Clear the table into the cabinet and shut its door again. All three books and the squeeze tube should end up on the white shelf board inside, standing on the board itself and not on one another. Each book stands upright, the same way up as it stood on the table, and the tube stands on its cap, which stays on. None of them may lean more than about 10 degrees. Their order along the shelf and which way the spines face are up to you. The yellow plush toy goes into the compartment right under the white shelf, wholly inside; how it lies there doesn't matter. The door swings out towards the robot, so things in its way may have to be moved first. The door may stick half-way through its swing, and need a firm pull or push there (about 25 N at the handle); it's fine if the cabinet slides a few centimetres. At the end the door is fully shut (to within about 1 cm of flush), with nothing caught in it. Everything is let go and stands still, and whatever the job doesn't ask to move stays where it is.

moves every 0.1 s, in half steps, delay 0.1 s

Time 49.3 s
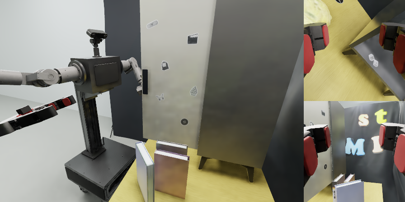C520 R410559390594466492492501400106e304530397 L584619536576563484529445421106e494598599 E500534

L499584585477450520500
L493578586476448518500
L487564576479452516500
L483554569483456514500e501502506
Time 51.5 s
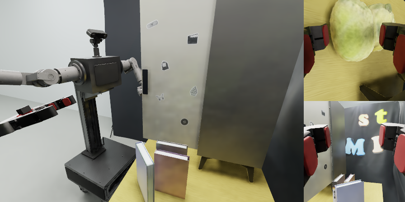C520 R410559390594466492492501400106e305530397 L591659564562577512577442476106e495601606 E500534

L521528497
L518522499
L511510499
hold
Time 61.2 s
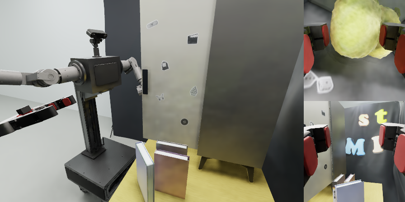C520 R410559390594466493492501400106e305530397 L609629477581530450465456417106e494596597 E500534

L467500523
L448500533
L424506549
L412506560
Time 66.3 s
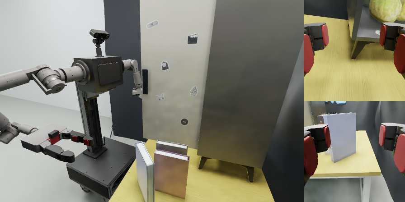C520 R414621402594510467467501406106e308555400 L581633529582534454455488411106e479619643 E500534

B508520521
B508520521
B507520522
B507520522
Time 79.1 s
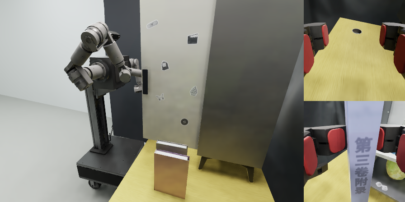C520 R563562517595522522522499403009e435484457 L600634583589534470472488405106e478619677 E500534

R507456427502536501497
R501456425502536499497
R492460425501536498497e453470595
R489460422499538496497e456478597
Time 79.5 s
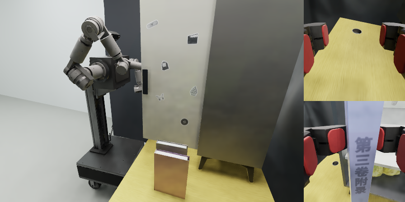C520 R564552502598522497497500400009e426476473 L600634583589534470472488405106e478619677 E500534

R488468431499532496497
R489478443499526496497
R493490462499516498497
R495494476499510498497
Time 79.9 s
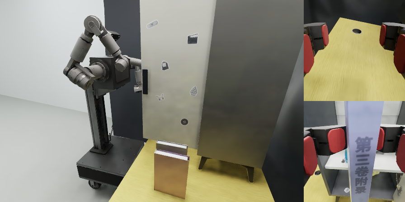C520 R562546489595519476476500403009e420474487 L600634583589534470472488405106e478619677 E500534

R497500490
R499502496
R498506501
R498506501
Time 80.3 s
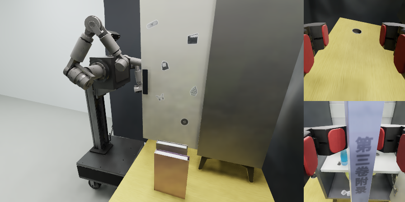C520 R562544487595518473473500404009e420474489 L600634583589534470472488405106e478619677 E500534

R499504498
R499504498
hold
hold
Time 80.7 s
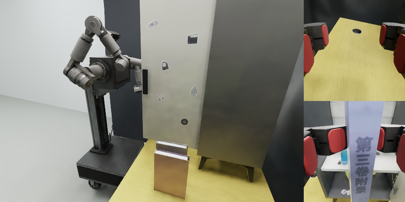C520 R562545487595518473473500404009e420474489 L600634583589534470472488405106e478619677 E500534

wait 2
R510500497
R521500492
R545504482
R565506474
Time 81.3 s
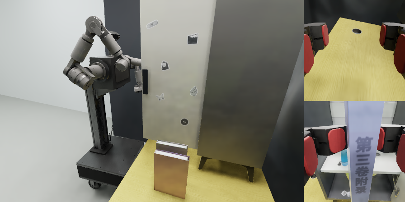C520 R565545486595518474473500404009e422475488 L600634583589534470472488405106e478619677 E500534

R586506466e565530458
R597508461498500499497e572540454
R601506455
R601510460
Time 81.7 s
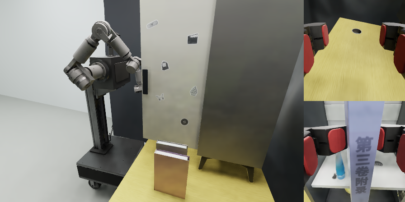C520 R581545480595517473473500404009e433480481 L600634583589534470472488405106e479619677 E500534

R601510461499500498497
R603510459
R603508459
R601510460499500498497
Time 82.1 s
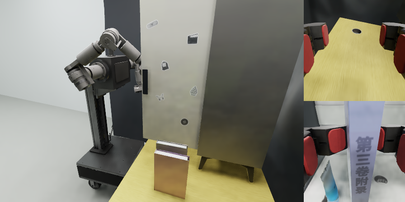C520 R602547471595516473473499404009e445490477 L600634583589534470472488405106e479619677 E500534

R591512483e557572494
R583520505
R570520531
R559522551
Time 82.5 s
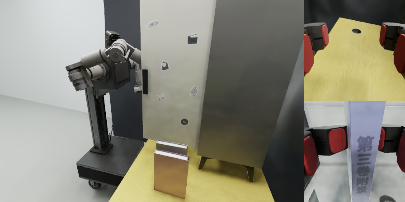C520 R623548466595514472472499404009e457506476 L600634583589534470472488405106e479619677 E500534

R539518547
R524514530
R512518513
R504524505
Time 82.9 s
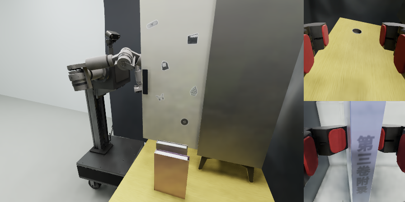C520 R631552475595514473473499404009e462516483 L600634583589534470472488405106e478619677 E500534

R501514502e507512489
R501506502e505508490
hold
hold
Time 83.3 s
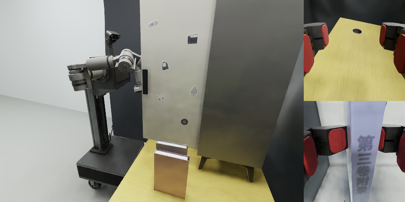C520 R631552476595514473473499404009e463518482 L600634584589534470472488405106e478619677 E500534

hold
R498502501500500500540
R498502501500500500540
R498500501500500500540
R498500501500500500540
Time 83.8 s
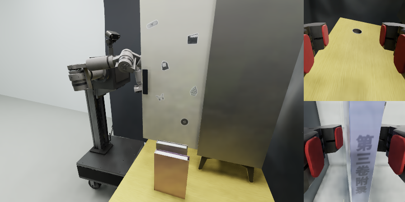C520 R631552475595513473472499404052e463518482 L600634584589534470472488405106e478619677 E500534

R498500501500500500540
R498500501500500500527
R490500503500500500513
R481500506
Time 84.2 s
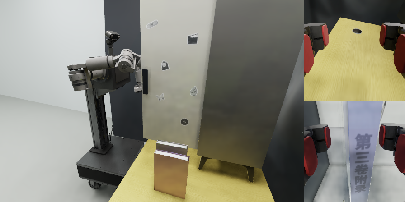C520 R631553475595514473473499404104e463518482 L600634584589534470472488405106e478619677 E500534

R454496514e485460477
R431494520e477444473
R410486527
R395484527
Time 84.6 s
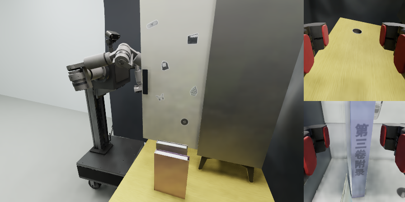C520 R620553479595514473473499404106e459508479 L600634584589534470472488405106e478619677 E500534

R386488536498498501500
R381492542498496501500
R394518558501480502500e464456456
R409538573501468504500e475474428
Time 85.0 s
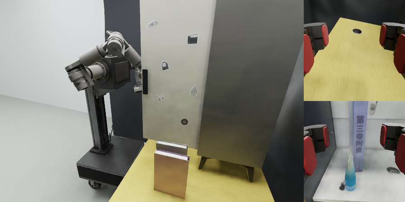C520 R596553488596515477477498403106e450495476 L600634584589534470472488405106e478619677 E500534

R423552579501464504500
R433556583501460502500
R434556580501460502500
R434560578501462502500
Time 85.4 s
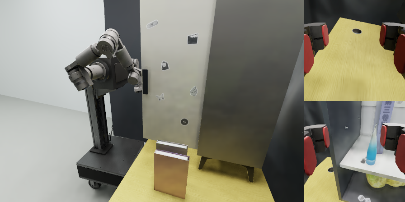C520 R581564504598517503503498400106e447494462 L600634583589534470472488405106e478619677 E500534

R428560580502462499500
R421562580503462497500
R413560580503464497500
R406558578503464497500e519550473
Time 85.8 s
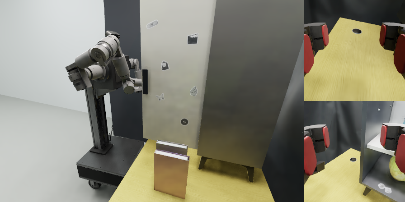C520 R568575519595517526527499404106e449501450 L600634583589534470472488405106e478619677 E500534

R401554573505466496500
R395554569506468498500
R386550559508472498500
R382544552508474498500
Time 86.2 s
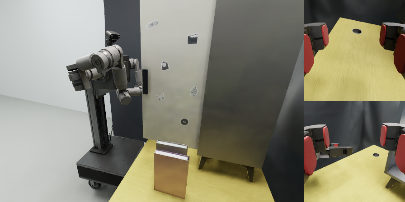C520 R548587534586514549550501413106e453512445 L600634583589534470472488405106e478619677 E500534

R377540536509476502500
R373534523509478502500
R372530498507480502500
R371526480505480503500
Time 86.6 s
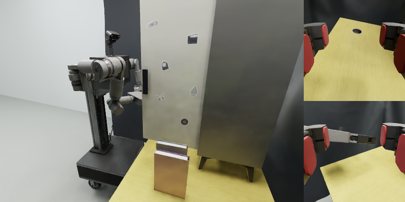C520 R519597541575510566565506425106e456526440 L600634583589534470472488405106e478619677 E500534

R379520457501482502500
R382516441499484502500
R394510423494488502500
R399506413492490500500
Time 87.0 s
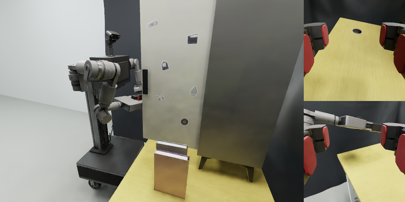C520 R494603531566512574574507433106e450530430 L600634584589534470472488405106e478619677 E500534

R409502404492494500500
R414500400492498502500
R417500397493506504500
R419500397493510504500
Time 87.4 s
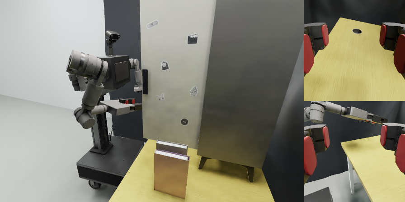C520 R475604511563518575576503435106e439526420 L600634584589534470472488405106e478619677 E500534

R423502394495518504500
R426506391497524503500
R443516385497532503500
R460522378499538502500
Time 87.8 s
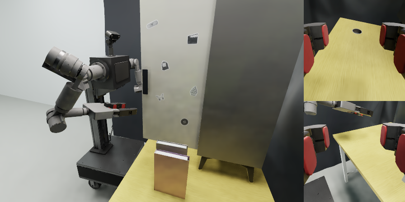C520 R459606488572523565566502425106e421528408 L600634584589534470472488405106e478619677 E500534

R488528374498542499500
R511532374497544497500
R527536373498546494500
R534538377498546494500e367506489
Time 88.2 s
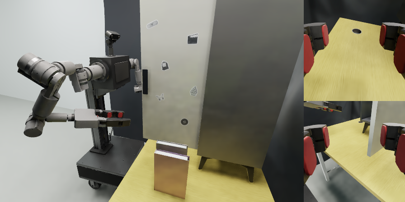C520 R457612462589523540541499409106e398534401 L600634583589534470472488405106e478619677 E500534

R543542379496544495500
R549542383498544494500
R561546390498544494500
R572548399498544494500e341570555
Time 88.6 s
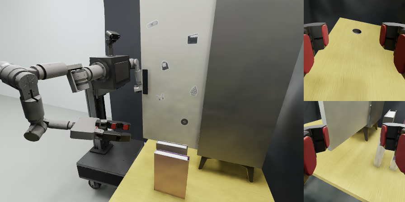C520 R466622438597521510511496401106e367538402 L600633583589534470472488405106e478619677 E500534

R588544430499540496500e376610562
R601538455501536496500
R589530492507526496500
R574522517511518495500
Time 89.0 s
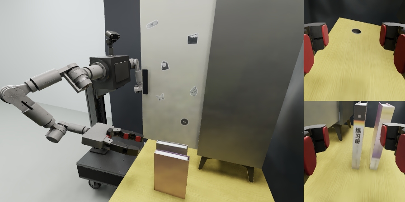C520 R481631424597518484485494401106e342556414 L600633583589534469472488405106e479619677 E500534

R549510525507508496500
R532502517505506496500
R516498510
R506496505
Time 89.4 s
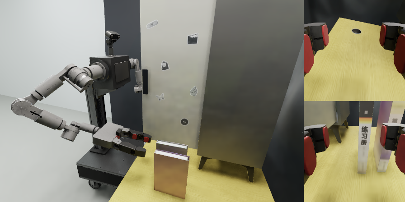C520 R492635428596517477476500403106e339575424 L600633583589534469472488405106e479619677 E500534

R501496502
R502496499e504494493
R502496499
R502496501
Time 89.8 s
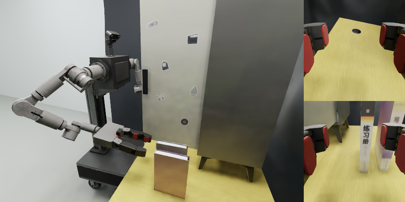C520 R493636428596518477476500403106e339576424 L600633583589534469472488405106e479619677 E500534

hold
hold
hold
hold
hold
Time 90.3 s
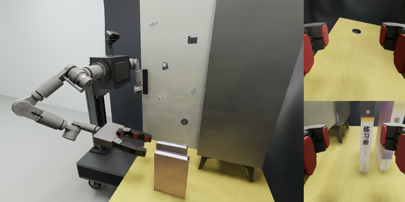C520 R493635428596518477476501403106e339577424 L600633583589534469472488405106e479619677 E500534

hold
R505498496500504500500
R510500493500508500500
R531500485500512500500
R548500477500514500500
R566500476502508499500
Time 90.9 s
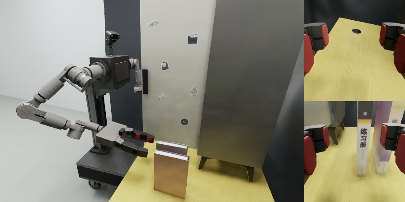C520 R497635426594517470470499405106e340584428 L600633583589534469472488405106e479619677 E500534

R580500474
R578498475
R570498477
R549500483
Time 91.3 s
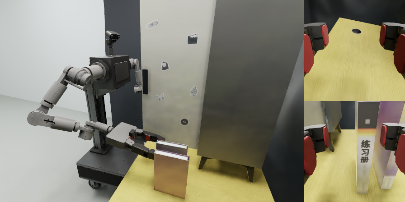C520 R512635420593517468468500405106e347594431 L600633583589534469472488405106e479619677 E500534

R531498491
R513500496
R504500499
hold
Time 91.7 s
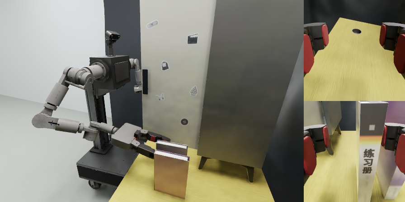C520 R518635419593517468468500405106e352598431 L600633583589534470472488405106e479619677 E500534

hold
hold
R502500499500500500460
R502500499500500500460
R501500496500500500460
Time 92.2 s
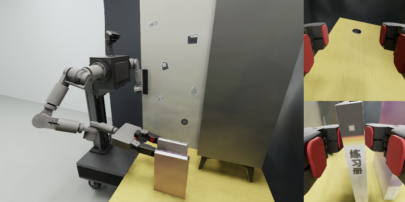C520 R518634419593517468468500405058e352598431 L600633583589534470472488405106e479619677 E500534

R499500490500500500460
R498502488502500499473
R498502488500500500495
R501500489500500500493
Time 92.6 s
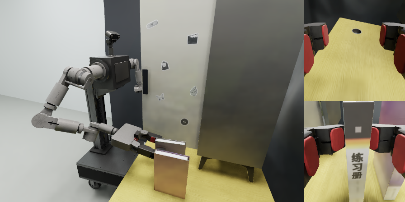C520 R518635418593517469468500405017e352597430 L600633583589534470472488405106e479619677 E500534

R502498493498500501493
R501500496498500501494
R501500498500500500495
R498494501
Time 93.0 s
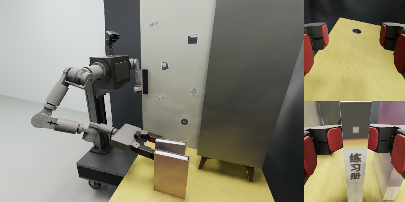C520 R518635417593517469468501405014e352596429 L600633583589534470472488405106e479619677 E500534

R492488502
R494478502
R499472502
R501474502
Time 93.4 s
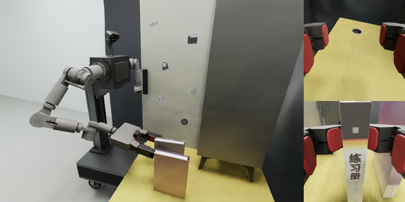C520 R517633417593518469469501405013e351595429 L600633583589534470472488405106e478619677 E500534

R501480504
R502488501
R502494499
hold
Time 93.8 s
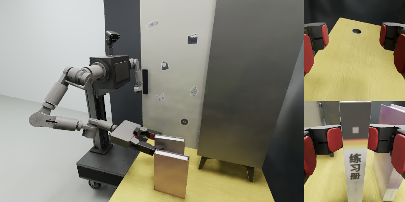C520 R517630418593518469468501405013e351595429 L600633583589534470472488405106e478619677 E500534

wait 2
R489498499499498502496
R479500500497496503496
R457500504495492504496
R436500509495486504496
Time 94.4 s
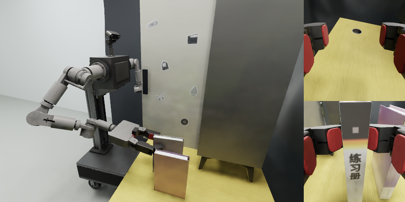C520 R514630418594519471470499404013e348589426 L600633583589534470472488405106e478619677 E500534

R421500515495484504496
R414500521494482502496
R404498528498478499497
R398496534499476496497
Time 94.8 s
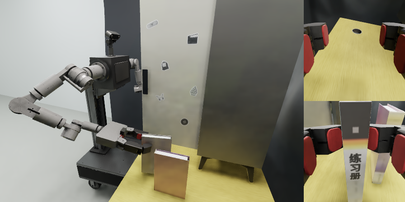C520 R500630420596520479479497402013e341571419 L600633583589534470472488405106e478619677 E500534

R385492542501472496497
R376488545501468496497
R375482550501462498497e569420459
R375478551502460501497e573440464
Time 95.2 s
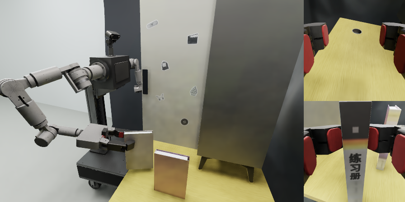C520 R473628428599517501502498400013e348546409 L600633583589534470472488405106e478619677 E500534

R387468561501458502497
R396462573501454502497
R439456595501450502497
R481450616502450501497e674488467
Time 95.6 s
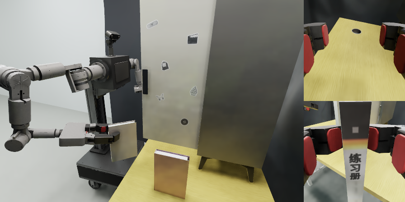C520 R451622442593518532533498406012e366536403 L600633583589534469472488405106e479619677 E500534

R516454623504454501497
R538456618502458499497
R548458619502464499497
R550460619502468499497
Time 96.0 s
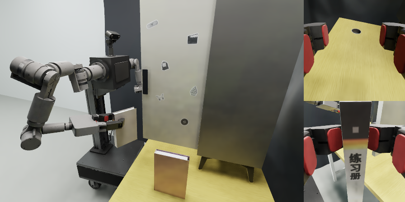C520 R454612467578518560561500421012e399533401 L600634583589534469472488405106e479619677 E500534

R550466619502472499497
R551468621501474498497
R551470621501480498497
R553472620502482499497
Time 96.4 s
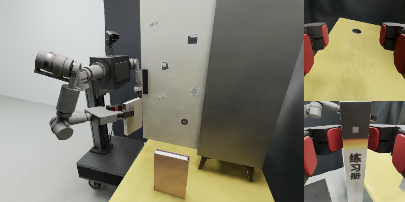C520 R465605492565516574575501434012e420525408 L600634583589534470472488405106e479619677 E500534

R554474619502486499497
R556474619502490499497
R563476615502494501497
R567476614504496501497
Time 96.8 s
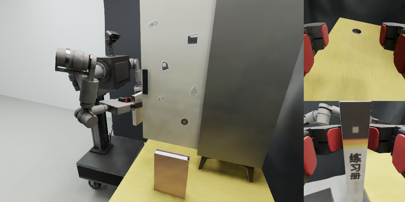C520 R477599517558515580581501441012e433519418 L600634583589534470472488405106e479619677 E500534

R578476606502502499497e547494545
R587478597502506499497
R601476580502510499497
R612476567499514498497
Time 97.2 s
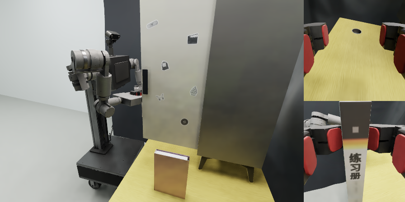C520 R494594537560513579580502440012e443517428 L600634583589534470472488405106e479619677 E500534

R623474541497518497497
R627472520497520497497
R628468495495524497497
R629468478495526497497
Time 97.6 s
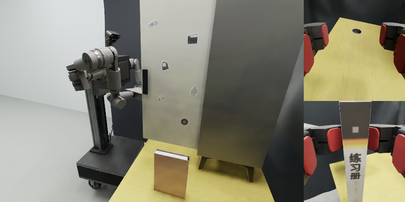C520 R516590546568513572573500432012e449514437 L600634583589534470472488405106e479619677 E500534

R624464461496528499497
R621462449496532501497
R610456442497536503497
R604452436497538503497
